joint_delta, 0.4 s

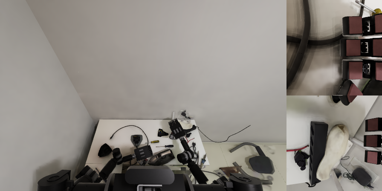R joints 118 -82 -123 -63 -141 14 137, 621 -274 147, 41 72 -57, 89 -45 7, 66, tips -26 91 162, -18 158 184, -23 181 160, -21 200 131. L joints 54 95 125 27 48 55 139, 391 -8 -1, -48 -70 -53, -87 46 17, 7, tips -15 -101 153, -31 -102 124, -39 -124 103, -37 -141 77. Camera -51 12 1410, 68 2 -73, 1 -100 -2

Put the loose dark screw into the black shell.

R500500500500500500500499t500500500i500500500m501501501r501501501 L504496500508502499497499t499500501i500500500m500501499r500500500
